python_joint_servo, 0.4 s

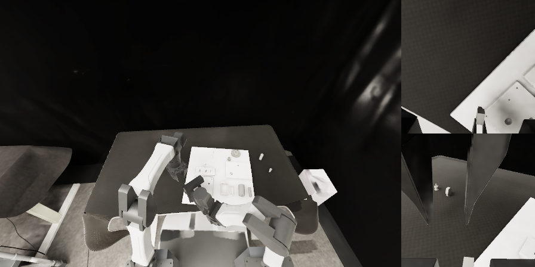R joints 53 103 43 43 18 5, 320 93 69, 79 54 -28, 57 -82 1, 10. L joints -18 112 108 -82 -6 -52, 337 127 145, 10 7 -99, 58 -82 0, 32. Camera -58 20 865, 70 0 -72, -2 -100 -2
right.servo_j([0.923, 1.799, 0.749, 0.753, 0.309, 0.079])
right.gripper.move(0.010)
left.servo_j([-0.306, 1.953, 1.882, -1.427, -0.102, -0.915])
left.gripper.move(0.032)

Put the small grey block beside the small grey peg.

right.servo_j([0.962, 1.840, 0.787, 0.772, 0.337, 0.087])
right.gripper.move(0.000)
